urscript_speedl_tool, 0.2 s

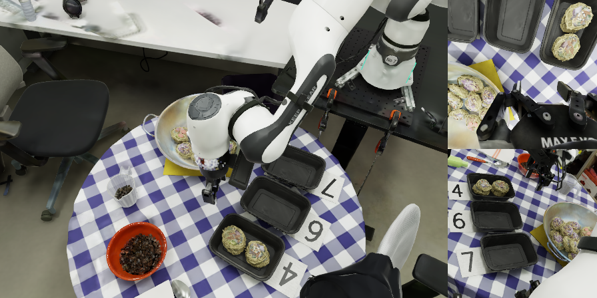R -18 826 473, 6 100 0, -31 2 -95, 75. Camera 958, 0 80 60, 100 0 0

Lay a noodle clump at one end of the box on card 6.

speedl(in_tool([-0.075, -0.105, 0.007, 0.01, 0.02, -0.23]), a=5)
rq_move(36)
